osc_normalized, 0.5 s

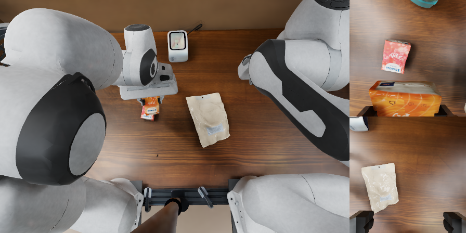R 323 -242 321, -3 0 -100, 2 -100 -1, 78. L 336 120 144, -41 -4 -91, 10 -99 0, 48. Camera 23 29 896, 32 1 -95, -2 -100 -1

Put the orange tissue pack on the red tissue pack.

[0.000, 0.000, 0.000, 0.000, 0.000, 0.000, -1.00, -0.015, -0.337, -0.319, 0.005, 0.006, -0.323, 0.03]
